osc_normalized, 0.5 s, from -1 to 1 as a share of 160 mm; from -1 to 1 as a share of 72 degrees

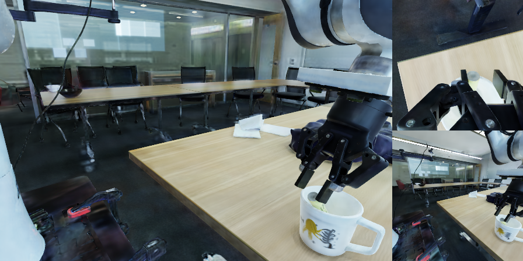R 439 -244 117, -43 17 -89, 28 96 4, 40. Camera 74 -387 322, 60 75 -29, 78 -62 1

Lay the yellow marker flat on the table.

[0.003, 0.006, -0.014, -0.002, 0.000, 0.000, 0.10]
